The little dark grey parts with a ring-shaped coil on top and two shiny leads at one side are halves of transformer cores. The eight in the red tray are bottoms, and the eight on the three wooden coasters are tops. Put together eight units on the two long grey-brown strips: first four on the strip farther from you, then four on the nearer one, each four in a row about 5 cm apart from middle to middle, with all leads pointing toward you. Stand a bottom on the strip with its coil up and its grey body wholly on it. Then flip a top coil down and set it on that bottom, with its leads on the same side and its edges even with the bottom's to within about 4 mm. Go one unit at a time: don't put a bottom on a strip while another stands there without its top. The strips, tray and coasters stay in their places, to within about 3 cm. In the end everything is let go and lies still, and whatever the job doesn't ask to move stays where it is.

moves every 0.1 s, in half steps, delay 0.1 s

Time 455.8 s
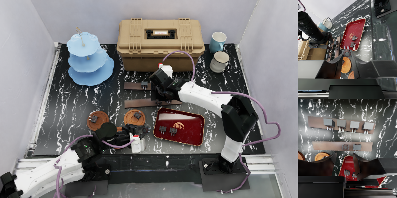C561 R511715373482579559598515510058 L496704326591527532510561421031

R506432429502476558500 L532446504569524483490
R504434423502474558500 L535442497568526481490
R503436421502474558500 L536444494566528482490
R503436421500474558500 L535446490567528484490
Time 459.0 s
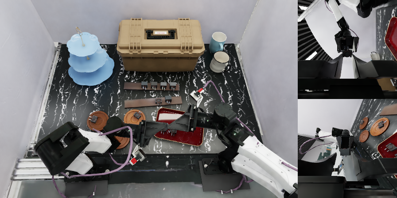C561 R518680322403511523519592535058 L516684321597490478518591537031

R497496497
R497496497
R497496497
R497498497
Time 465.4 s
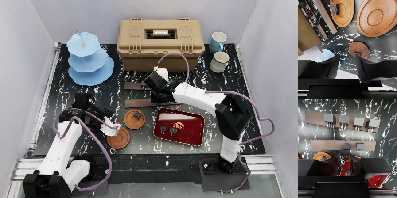C561 R505721374490581558599505510031 L446717349541584534462550422054

R513508499499502492490 L498506486494502500500
R512504497500502494490 L499506487494502500500
R509502496 L500504489
R507500497 L501502493
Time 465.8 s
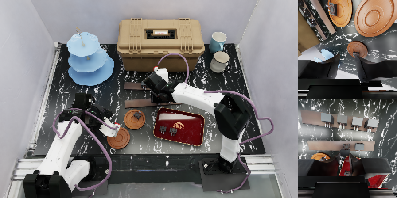C561 R507722374493581559600503509031 L445718347541586532461548421054

R503500497 L501500497
hold
hold
hold
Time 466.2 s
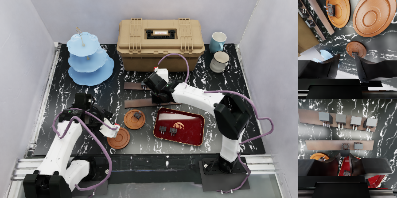C561 R507722374494581558600502508031 L445718347541586531461547421054

hold
R499504509503500501490
R498510516504502500490
R499512518
R496514523505504502490
R497514525505504502490
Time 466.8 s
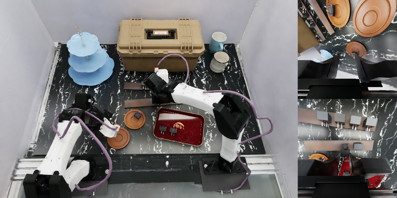C561 R507724374495581558600501508031 L445718347541586531461547421054

R498514527505506502490
R497514525505506502490
R496514521503504503490
R497510519504504505490
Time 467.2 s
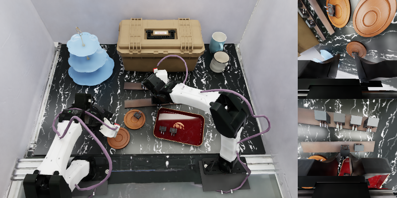C561 R507726375496581558600499507031 L445718347541586531461547421054

R497508519504504505490
R498504516504504505490
R498502516504504505490
R498502516504504505490
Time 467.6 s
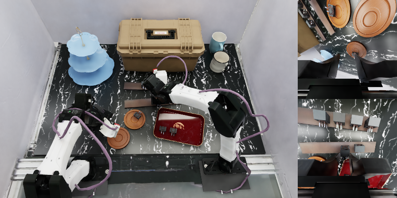C561 R507727375496581559600499507031 L445718347541586531461547421054

R498502516503504503490
R498500516503504503490
R499500513
R499500513
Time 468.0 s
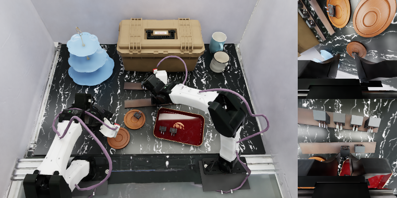C561 R507727376496581559600500507031 L445718347541586531461547421054

R498500512
R499500507
hold
hold
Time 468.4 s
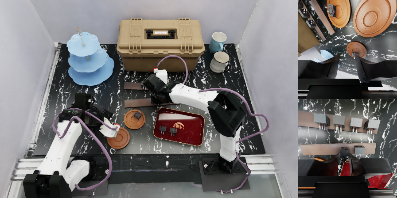C561 R507727377496580560600500506031 L445718347541586531461548421054

hold
R499496503
R499492503
R501492502
R501492502
R500494500499500503490
